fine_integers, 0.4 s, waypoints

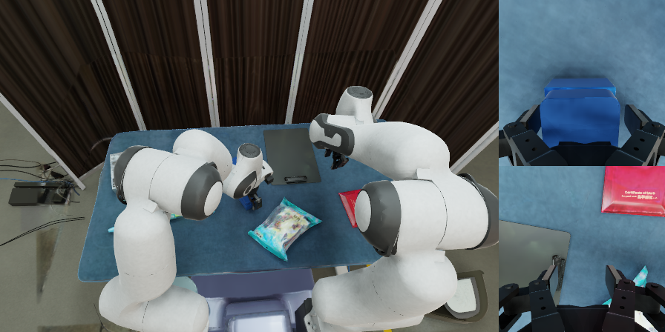R 505 -290 209, 0 0 -100, -97 -24 0, 50. L 442 15 26, -1 0 -100, -85 -52 1, 85. Camera -118 39 1098, 56 -2 -83, -3 -100 1
50455,-29000,20943,24734,-19344,-60,4997,44235,1527,2573,27380,-15291,-155,8488

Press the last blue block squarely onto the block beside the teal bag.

50439,-29011,20934,24734,-19337,-43,5023,44505,1504,3240,27395,-15301,-100,8491
